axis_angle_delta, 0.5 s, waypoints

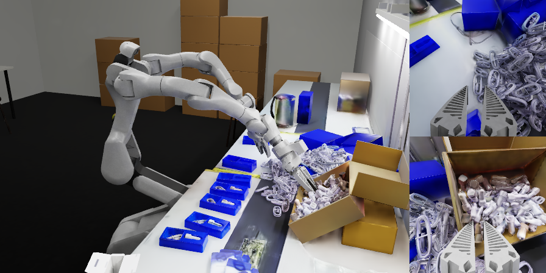R 646 -277 90, 60 -37 -71, -53 -85 0, 25. L 492 166 67, 36 25 -90, 58 -81 0, 45. Base. Camera 269 -1696 836, -5 94 -34, 100 5 0

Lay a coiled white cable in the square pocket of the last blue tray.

right position: -0.6 -0.4 -1.2; gripper: 2.6
left position: 0.0 0.1 -0.1; rotation: -0.46 0.61 0.64 0.2; gripper: 4.5
base: 0.0 0.0 0.0
